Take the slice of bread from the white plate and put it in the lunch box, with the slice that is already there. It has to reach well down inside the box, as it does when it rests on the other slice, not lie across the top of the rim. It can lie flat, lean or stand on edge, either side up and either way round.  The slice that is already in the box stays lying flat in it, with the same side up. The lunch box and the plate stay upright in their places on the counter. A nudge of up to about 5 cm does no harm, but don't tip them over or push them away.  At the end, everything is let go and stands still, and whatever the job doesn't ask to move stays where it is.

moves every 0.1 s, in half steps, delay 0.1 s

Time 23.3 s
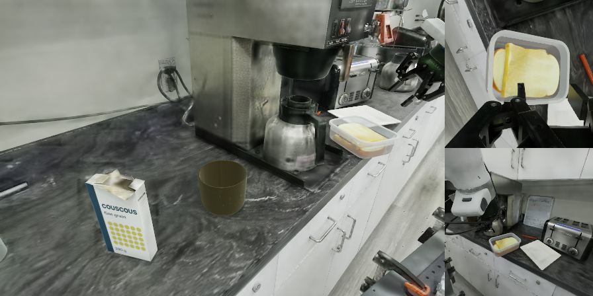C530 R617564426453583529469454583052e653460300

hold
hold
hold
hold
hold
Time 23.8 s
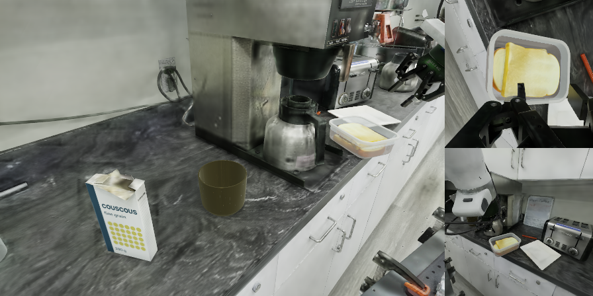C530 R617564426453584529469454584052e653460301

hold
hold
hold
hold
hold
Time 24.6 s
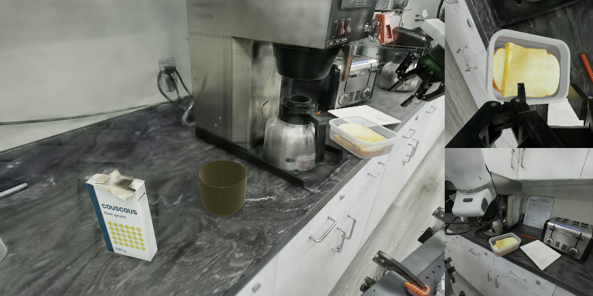C530 R617564426453584529469454584052e653460301

done
